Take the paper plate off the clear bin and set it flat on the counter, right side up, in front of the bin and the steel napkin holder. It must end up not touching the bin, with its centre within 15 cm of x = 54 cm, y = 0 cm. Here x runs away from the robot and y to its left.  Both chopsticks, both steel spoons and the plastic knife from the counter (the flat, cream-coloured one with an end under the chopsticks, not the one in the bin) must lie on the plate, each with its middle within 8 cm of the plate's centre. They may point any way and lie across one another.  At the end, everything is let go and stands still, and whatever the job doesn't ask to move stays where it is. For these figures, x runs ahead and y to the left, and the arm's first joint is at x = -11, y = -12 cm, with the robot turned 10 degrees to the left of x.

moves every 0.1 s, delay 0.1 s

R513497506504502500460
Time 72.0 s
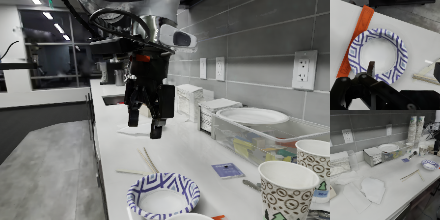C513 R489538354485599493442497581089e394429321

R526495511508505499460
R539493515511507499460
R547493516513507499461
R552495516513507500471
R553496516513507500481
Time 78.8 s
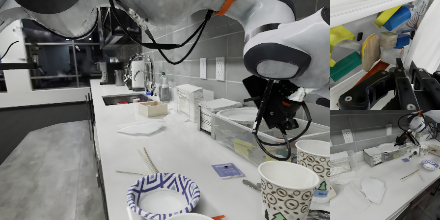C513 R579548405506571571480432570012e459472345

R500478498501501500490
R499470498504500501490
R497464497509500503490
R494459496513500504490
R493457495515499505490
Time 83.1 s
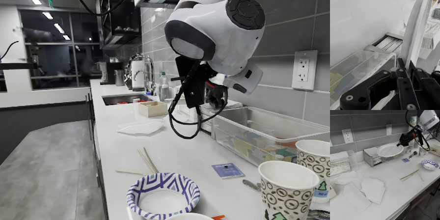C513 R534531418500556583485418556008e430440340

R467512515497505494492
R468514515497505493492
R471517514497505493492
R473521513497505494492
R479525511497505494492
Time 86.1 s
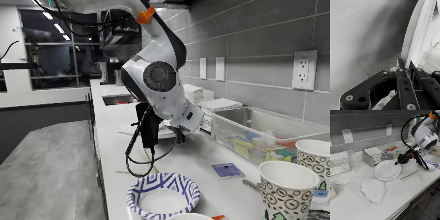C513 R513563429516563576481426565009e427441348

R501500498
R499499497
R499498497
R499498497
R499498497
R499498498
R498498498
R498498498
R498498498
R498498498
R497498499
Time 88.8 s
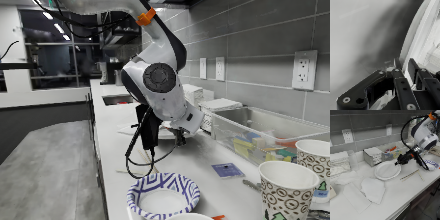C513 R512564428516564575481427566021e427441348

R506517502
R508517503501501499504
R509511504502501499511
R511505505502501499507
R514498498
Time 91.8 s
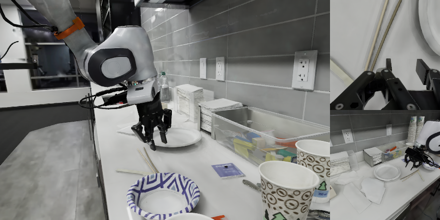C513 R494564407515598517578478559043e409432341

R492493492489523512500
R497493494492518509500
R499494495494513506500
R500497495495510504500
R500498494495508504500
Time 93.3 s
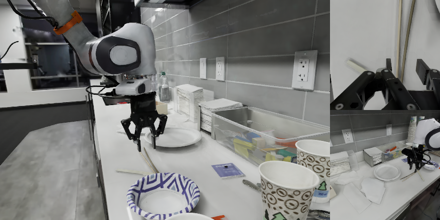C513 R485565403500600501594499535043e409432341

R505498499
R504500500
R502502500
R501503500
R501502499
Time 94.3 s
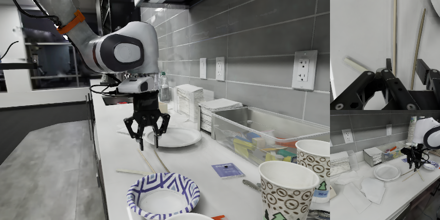C513 R487564402500600500594500533043e409432341

hold
R502507500500499500529
R505515499500499500529
R508522498500500500525
R511527499501500500516
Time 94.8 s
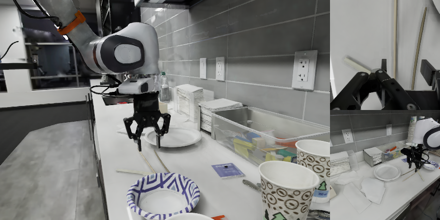C513 R488566401500600499595500532065e411433343

R512529500501499500506
R512527501
R509521503
R506517504
R504514505
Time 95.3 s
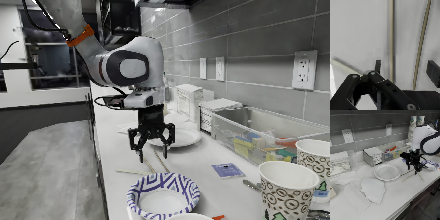C513 R490574400500600497595501532072e415435347

R503511505
R502510505
R502508505
R502507505
R501506505
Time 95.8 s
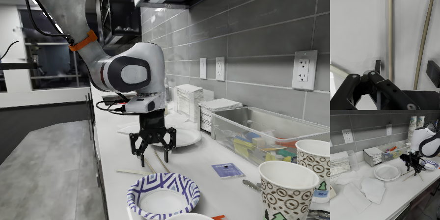C513 R491577400500600497595501532072e417436349

R501507505
R501506504503500500460
R500504504502500500460
R499503503502499501460
R500500500500500500460
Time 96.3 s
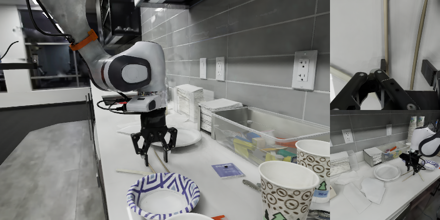C513 R492576401501600498595500532053e417436349

R500500500500500500460
R499504499500500500463
R499505498500500500474
R499506498500500500484
R498506498500500500492
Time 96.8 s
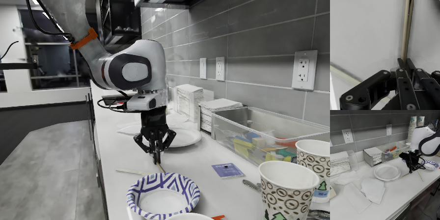C513 R493575401501600499595499532009e417436348

R498506499500500500492
R495505498500500501540
R491505498501499502540
R491509498501499502540
R491513498501499502540
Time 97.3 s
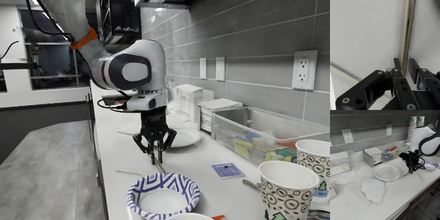C513 R492575401501600499595499532025e417436348

R492514498501499502540
R492515499501499502532
R492515499501499502522
R500500500500500500513
R500500500
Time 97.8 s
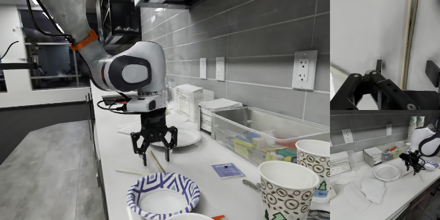C513 R492577400501600498595500532070e417436349

R501497501
R501497501
R501497501
R501495501500500500460
R501494501500500500460
R500494500500500500460
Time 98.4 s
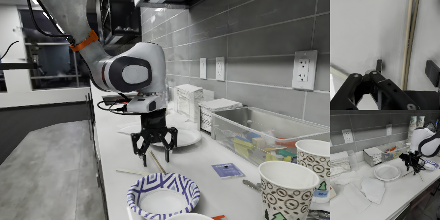C513 R492577401501600498595500532063e417437349

R498496498500500500460
R497496498500500500460
R496496497500500500463
R496497497500500501473
R496498497500500501484
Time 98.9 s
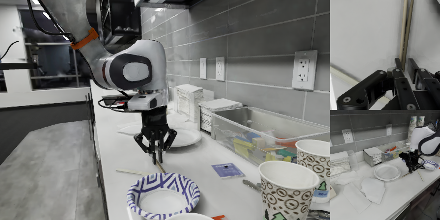C513 R493575401501600499595499532009e417436349

R496498497500500501491
R495498497500500501491
R495498497500500501491
R495498497
R495498497
R496498498
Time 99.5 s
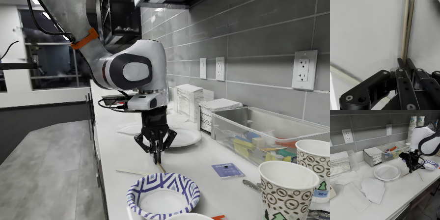C513 R493575401501600498595500532009e417436348

R497498498
R498498499
R500498500
hold
hold
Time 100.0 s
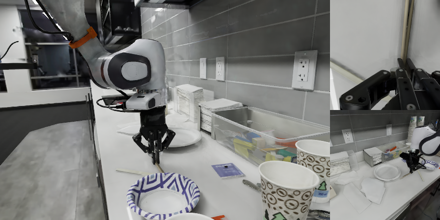C513 R492575400500600498595500532009e416436348

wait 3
R500494501
R500487501
R500479503
R500473504
R503467510
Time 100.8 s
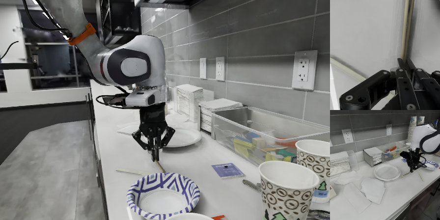C513 R491572400500600499595500532009e415435346

R504463515
R508463524499495499491
R510465530499490499491
R514472536499485499491
R518477540499482499491
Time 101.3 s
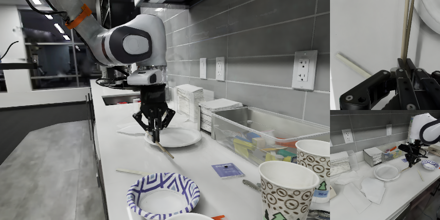C513 R492558406500600500593500537009e411433343

R521484542498481499491
R524491545498481500491
R526499548498481500491
R527504550498481500491
R528508552499481501491
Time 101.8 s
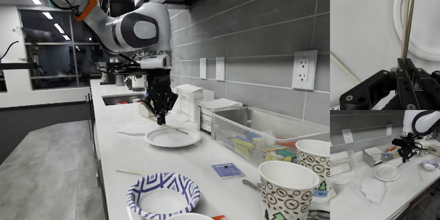C513 R498549419501600501582499558009e413435347

R528511553499481501491
R528514553499481501491
R528516553500481501491
R527520553500481502491
R527524552500481502491
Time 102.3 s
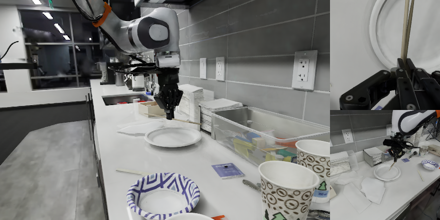C513 R505550434502600500565499576009e421442357

R527528548500485502491
R525530542500490502491
R522529536500494501491
R518528529500496501491
R514525524
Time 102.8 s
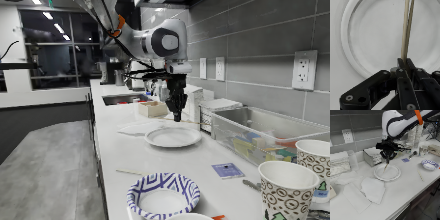C513 R512556446501600500553499585009e429451367

R510523520
R508521517
R506519515
R505518514
R504519512
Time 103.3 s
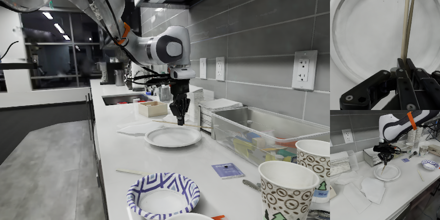C513 R515560450501600500552500586009e432456370

R503520512
R503519511
R502517511
R502514511
R502512511
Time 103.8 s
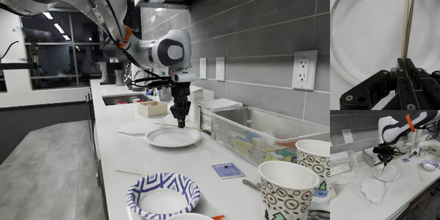C513 R516563450501600499552500586009e433458371

R502511511
R502511511
R502511509
R503509507
R503505504
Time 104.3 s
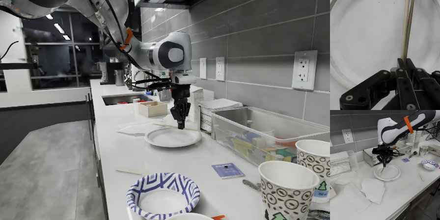C513 R516565452500600500551500586009e434460372

R502501502
R501498501
R500497500
R499498500
R498499499
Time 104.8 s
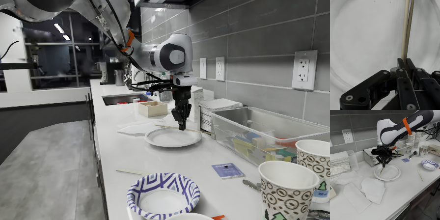C513 R517566453500600500551500586009e435461373

R498499499
R498499498
R498499498
R498499498
R498499498
R496502498
R494504499
R491506500
R490507500
R492505500
R494503499
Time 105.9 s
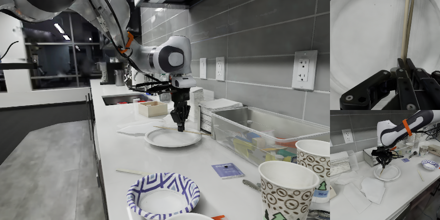C513 R515568454500600501551500586009e435461373

R496500499500501500514
R497499498500501500509
R497498498500501500508
R497497498
R496490496
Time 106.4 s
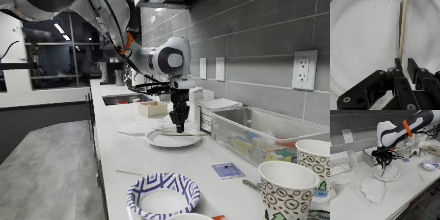C513 R515569454500600501551499586017e435461373

R495483493
R489481483499500500521
R483481472499500500521
R478485462499498500517
R476488456499496500507
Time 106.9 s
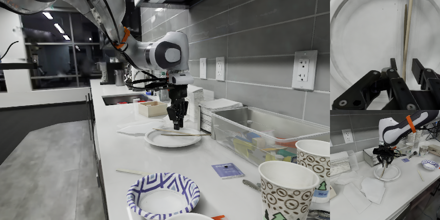C513 R512564451500600501551499586034e432456370

R475491453499495500500
R475493452499494500500
R476494452499494499500
R476495453500494499500
R477495453500493499500
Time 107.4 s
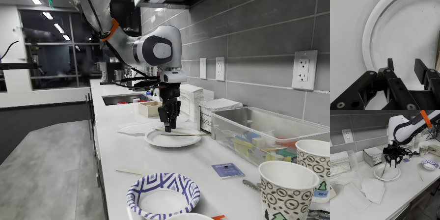C513 R504562436499600501546500589038e425445361

R477495453500493499500
R478495454500493498500
R478495454500493498500
R479495454499493498500
R479495454499493498500
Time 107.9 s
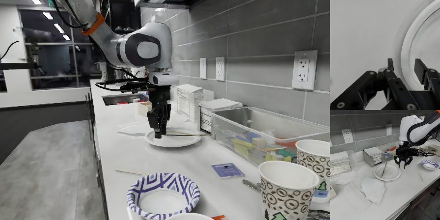C513 R495562421498600501540500592038e418437351

R481495455499493498500
R482495455499493498500
R482496455500493498500
R483496455500493497500
R489495467500495497500
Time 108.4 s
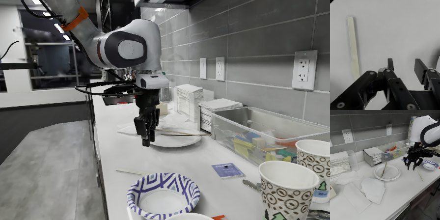C513 R486562406498600501533500594038e410432342

R490495470499495497500
R492495473499495497500
R494496474499495498500
R499496479499496498500
R501496482499497498500
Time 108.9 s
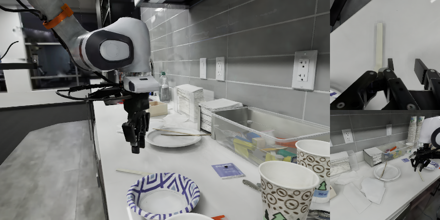C513 R480563396498600501529500596038e404430335

R502496484499497497500
R503497485499498497500
R503497486499498497500
R504496486499498498500
R504496487500498498500
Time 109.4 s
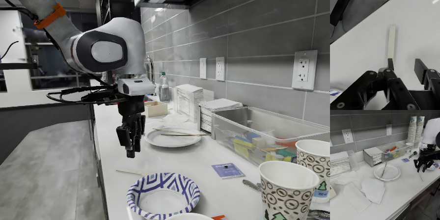C513 R477564391498600501528500596038e401429332

R505496487500498498500
R506496488500499497500
R507495491
R508494494
R509494496499498498500
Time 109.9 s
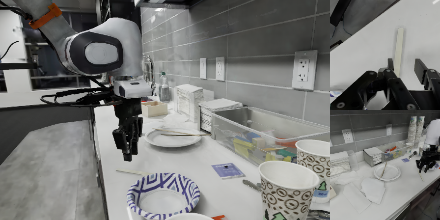C513 R475564388498600502528499596038e400429330

R509494496499498498500
R508495497
R507496498
R505498500
R503499501
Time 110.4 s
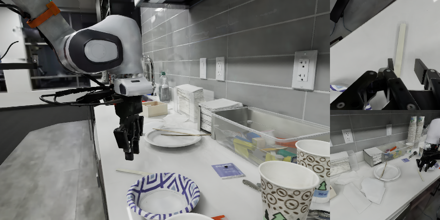C513 R477563387500600501526499596038e399429329

hold
hold
hold
hold
hold
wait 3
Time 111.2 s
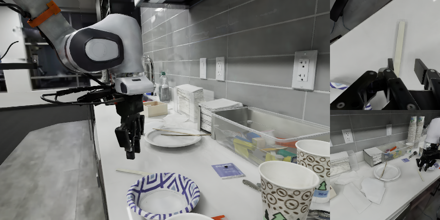C513 R478563387500600501526499597038e399429329

hold
hold
hold
hold
hold
